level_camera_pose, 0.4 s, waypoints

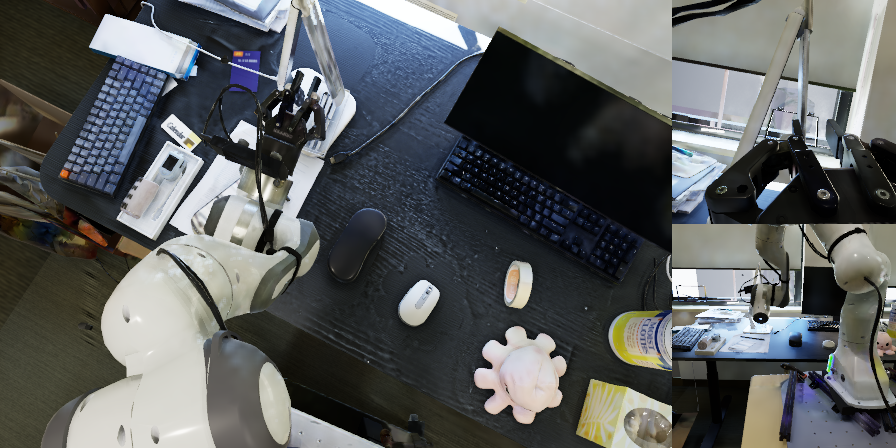R -55 782 416, 38 -26 89, 88 -18 -43, 29. Camera 1044, -1 98 20, 100 1 0
R486696354538474589588482457029

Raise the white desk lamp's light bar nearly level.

R494697372539476589588482456028
